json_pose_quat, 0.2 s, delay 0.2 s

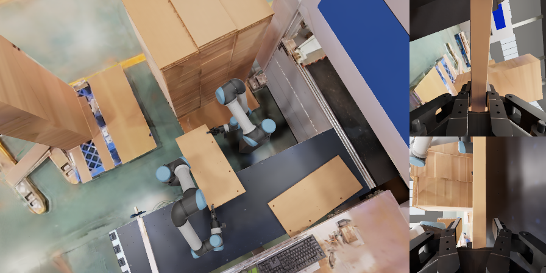R 393 -214 71, -91 28 -32, 33 0 -94, 45. L -211 30 -142, -16 -99 -5, -32 0 95, 17. Camera 196 -194 1941, -18 8 -98, 42 91 0
{"right": {"position": [0.393, -0.214, 0.071], "rotation": [0.487, -0.628, -0.513, 0.324], "gripper": 0.045}, "left": {"position": [-0.211, 0.030, -0.142], "rotation": [0.685, 0.705, -0.173, 0.058], "gripper": 0.017}}

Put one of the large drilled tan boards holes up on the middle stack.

{"right": {"position": [0.387, -0.205, 0.069], "rotation": [0.491, -0.630, -0.511, 0.319]}, "left": {"gripper": 0.000}}
